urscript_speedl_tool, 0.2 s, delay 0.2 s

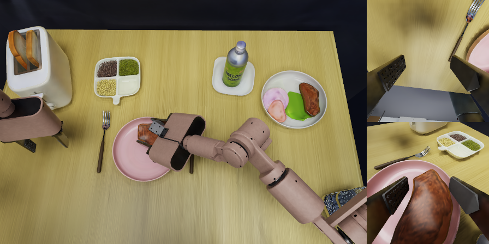R -130 739 247, -66 65 38, 49 -1 87, 71. L -389 674 194, 1 99 -13, 99 1 14, 82. Camera 802, -3 94 35, 100 4 0

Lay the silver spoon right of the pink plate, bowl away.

speedl(in_tool([-0.032, 0.005, 0.033, -0.01, 0.01, 0.00]), a=5) # right
rq_move(58) # right
speedl(in_tool([0.000, 0.000, 0.000, 0.00, 0.00, 0.00]), a=5) # left
rq_move(0) # left
